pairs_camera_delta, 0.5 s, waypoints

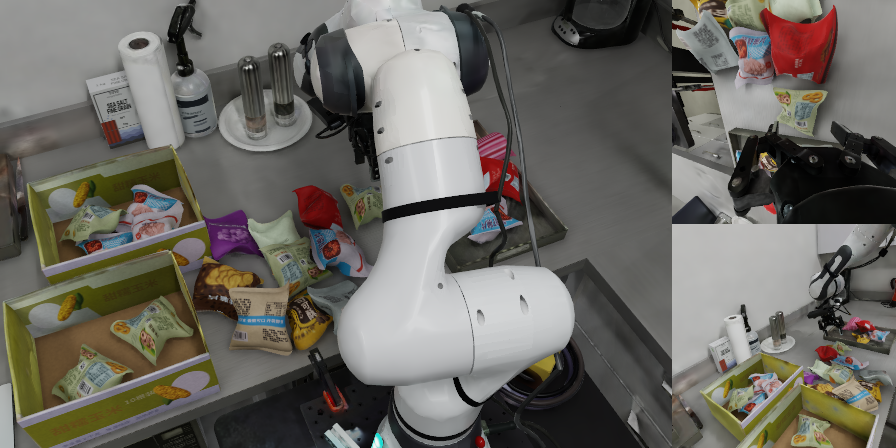R 68 -109 1418, 9 86 51, -32 -46 83, 88. Camera 1103, -1 -65 -76

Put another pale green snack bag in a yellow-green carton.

position x=+5 y=+53 z=+32 rotation rx=+0.0 ry=+1.0 rz=+1.5 grip=-1
